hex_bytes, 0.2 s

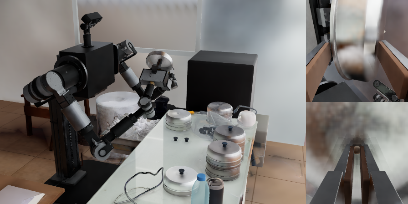R 40 461 1931, 28 -56 78, 94 0 -34, 5. L 53 525 1973, -29 -57 -77, 20 -82 54, 43. Camera 852, 0 34 94, 100 0 0

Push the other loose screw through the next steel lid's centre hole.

7FD80781C800800800F25801806800800800800FFF
